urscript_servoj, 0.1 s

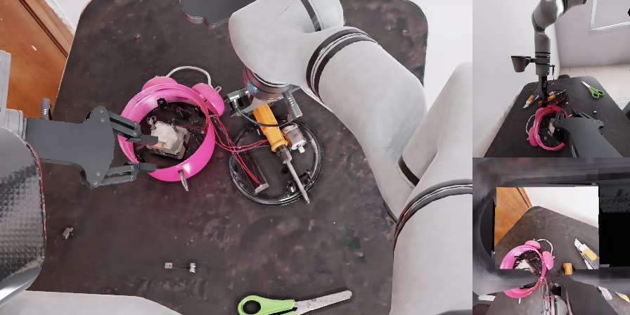R joints 54 120 -115 -41 -134 -50 185, 413 -23 22, 24 28 -93, 46 -87 -14, 20. L joints -18 -109 88 57 98 77 -69, 311 86 104, 11 -79 -61, -98 1 -20, 25. Camera 1 -200 847, 37 22 -90, 8 -98 -20
servoj([0.9397, 2.0925, -2.0039, -0.7236, -2.3451, -0.8813, 3.2265]) # right
rq_move(176) # right
servoj([-0.3210, -1.9078, 1.5279, 0.9911, 1.7056, 1.3526, -1.2111]) # left
rq_move(159) # left

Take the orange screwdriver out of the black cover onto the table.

servoj([0.9377, 2.0794, -2.0098, -0.7514, -2.3465, -0.9077, 3.2463]) # right
rq_move(218) # right
rq_move(162) # left
